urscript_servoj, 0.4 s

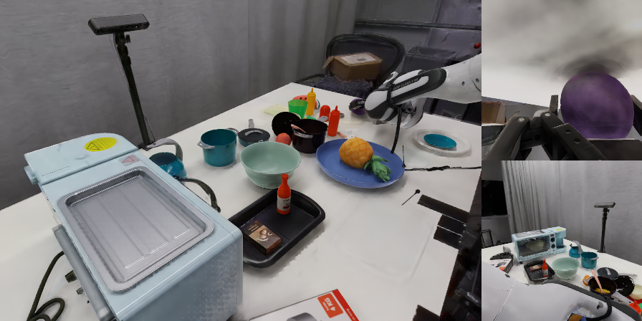R joints -51 79 21 -57 -1 187 -25, 708 -600 29, 69 -43 -58, 53 85 1, 70. Camera 312 577 498, 57 -62 -54, -74 -67 -1
servoj([-0.8980, 1.3803, 0.3615, -0.9922, -0.0106, 3.2700, -0.4276])
rq_move(52)

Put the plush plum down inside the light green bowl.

servoj([-0.9007, 1.3885, 0.3675, -0.9786, -0.0151, 3.2657, -0.4312])
rq_move(180)
